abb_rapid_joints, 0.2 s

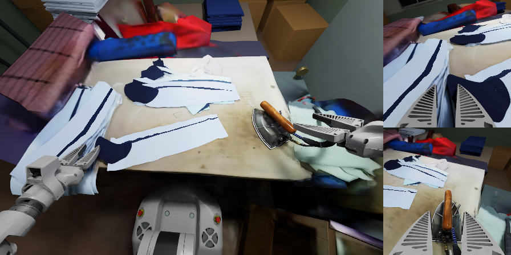R joints -81 -67 38 -100 42 -42 46, 519 -468 172, 65 35 -67, 47 -88 0, 74. L joints 95 11 -12 -145 -4 47 -1, 425 341 52, 82 11 -57, -1 -98 -20, 45. Camera 290 -116 561, 44 7 -90, 6 -100 -4
T_ROB_R: MoveAbsJ [-80.8,-66.8,38.2,-100.2,41.8,-41.9,46.1], vmax, fine, tool0;
T_ROB_R: g_MoveTo 73.5;
T_ROB_L: MoveAbsJ [94.8,10.8,-12.5,-145.2,-4.5,46.8,-1.0], vmax, fine, tool0;
T_ROB_L: g_MoveTo 45.4;

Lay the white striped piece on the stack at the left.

T_ROB_R: g_MoveTo 75.1;
T_ROB_L: MoveAbsJ [94.8,10.8,-12.5,-145.7,-4.6,47.3,-1.0], vmax, fine, tool0;
T_ROB_L: g_MoveTo 0.6;
